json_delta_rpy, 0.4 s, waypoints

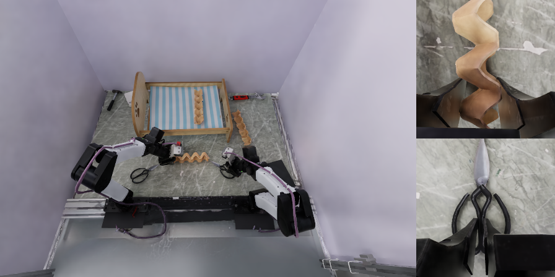R 182 -187 19, 31 61 -73, 88 -47 -2, 9. L 232 109 24, 6 -67 -74, -100 -3 -5, 43. Camera -193 -20 974, 51 -5 -86, 0 -100 6

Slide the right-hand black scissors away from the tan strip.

{"right": {"position": {"x": -6.0, "y": -35.7, "z": 7.1}, "rotation": {"roll": 0.5, "pitch": -0.8, "yaw": 5.2}, "grip": 0.06}, "left": {"position": {"x": 0.2, "y": 0.5, "z": -3.8}, "rotation": {"roll": 0.0, "pitch": -0.6, "yaw": 0.2}, "grip": 0.47}}
